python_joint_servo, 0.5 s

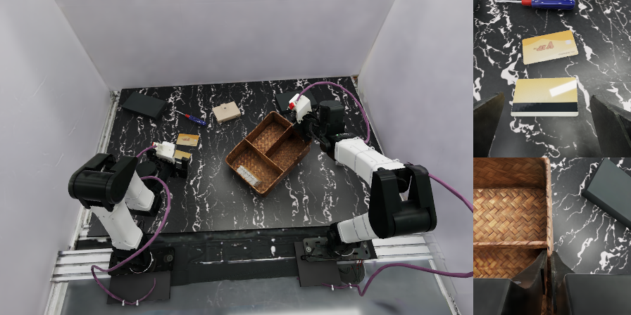R joints 6 81 45 4 -22 -32, 394 -223 145, 75 44 -50, 62 -73 29, 5. L joints -12 105 12 82 8 9, 356 217 52, 93 -32 -19, -34 -93 -11, 90. Camera -153 11 868, 51 -2 -86, -6 -100 -1
right.servo_j([0.099, 1.409, 0.780, 0.071, -0.380, -0.551])
right.gripper.move(0.005)
left.servo_j([-0.206, 1.825, 0.211, 1.424, 0.131, 0.157])
left.gripper.move(0.090)

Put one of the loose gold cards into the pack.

right.gripper.move(0.000)
left.servo_j([-0.179, 2.019, 0.257, 1.495, 0.195, 0.166])
left.gripper.move(0.091)
